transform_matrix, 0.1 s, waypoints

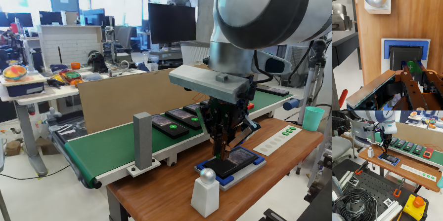R 494 101 53, 0 2 -100, 100 5 0, 16. Camera 251 422 295, 75 -55 -37, -59 -81 2
matrix: -0.052 0.999 0.004 0.494 0.999 0.052 0.015 0.101 0.015 0.005 -1.000 0.053; gripper: 0.016

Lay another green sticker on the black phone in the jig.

matrix: -0.021 1.000 0.002 0.489 1.000 0.021 -0.003 0.094 -0.003 0.002 -1.000 0.037; gripper: 0.005
